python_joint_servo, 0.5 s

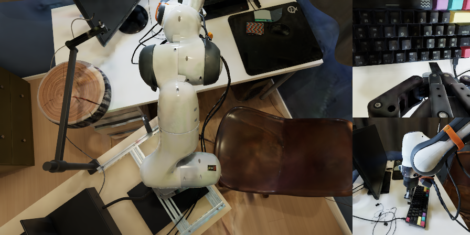R joints 56 40 -6 -96 21 137 -9, 550 -411 72, 14 12 -98, 68 71 19, 0. Camera 2 -11 1046, 21 -12 -97, -59 -81 -3
arm.servo_j([0.975, 0.706, -0.113, -1.668, 0.358, 2.384, -0.164])
arm.gripper.move(0.000)

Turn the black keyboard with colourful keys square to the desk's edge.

arm.servo_j([1.092, 0.810, -0.201, -1.512, 0.229, 2.314, 0.027])
